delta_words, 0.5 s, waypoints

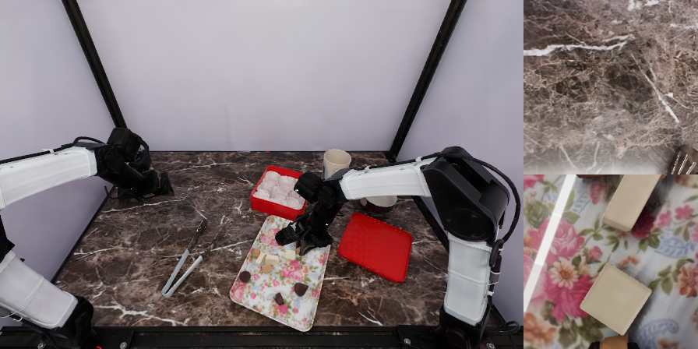R 116 633 405, -34 92 -18, -39 3 92, 16. L -312 535 518, 19 90 39, 96 -26 13, 95. Camera 658, 0 65 76, 100 0 0

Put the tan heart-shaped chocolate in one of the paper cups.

R left 49 up 92 away 83 tipaway 1 cw 18 tipleft 6 close 7 L right 0
